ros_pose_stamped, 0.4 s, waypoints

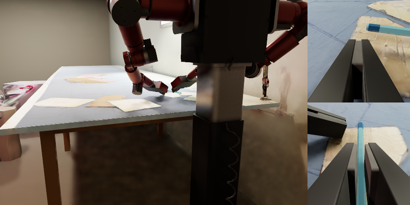R 536 -34 40, 76 28 -59, 34 -94 0, 6. L 588 26 20, 49 -74 -47, -84 -55 0, 0. Camera -811 572 273, 92 -32 -21, -32 -95 0
right_pose: {position: {x: 0.5357, y: -0.0345, z: 0.0397}, orientation: {x: -0.877, y: -0.155, z: -0.448, w: 0.079}}
right_gripper: {position: 0.0064}
left_pose: {position: {x: 0.5882, y: 0.0259, z: 0.0196}, orientation: {x: 0.754, y: -0.408, z: 0.455, w: 0.244}}
left_gripper: {position: 0.0000}

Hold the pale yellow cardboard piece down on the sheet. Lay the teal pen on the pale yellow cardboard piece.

right_pose: {position: {x: 0.5336, y: -0.0325, z: 0.0322}, orientation: {x: -0.878, y: -0.154, z: -0.447, w: 0.081}}
right_gripper: {position: 0.0000}
left_pose: {position: {x: 0.5865, y: 0.0258, z: 0.0177}, orientation: {x: 0.755, y: -0.409, z: 0.452, w: 0.242}}
